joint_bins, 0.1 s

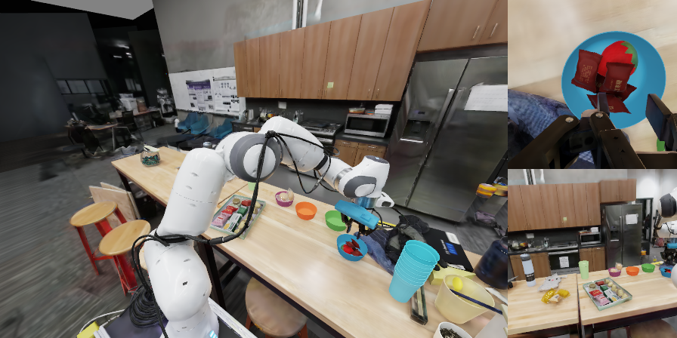R joints -18 28 -20 -99 14 125 -23, 533 -385 114, -1 2 -100, 37 93 2, 39. Camera -127 -335 701, 75 49 -44, 52 -85 -5

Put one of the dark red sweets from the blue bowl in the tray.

128 131 128 128 130 130 128 113
